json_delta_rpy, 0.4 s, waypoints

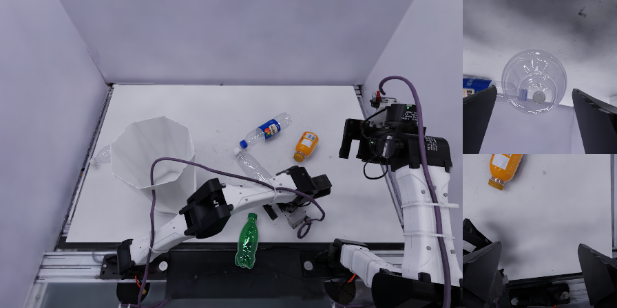R 254 -343 251, 62 -10 -78, -16 -99 0, 93. L 251 -118 48, 40 15 -90, -58 81 -12, 93. Camera -110 10 854, 51 0 -86, 0 -100 0

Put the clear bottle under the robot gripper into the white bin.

{"right": {"position": {"x": 0.0, "y": 0.0, "z": 0.1}}, "left": {"position": {"x": 1.3, "y": -0.6, "z": -19.5}, "rotation": {"roll": 0.3, "pitch": -1.7, "yaw": 0.7}}}
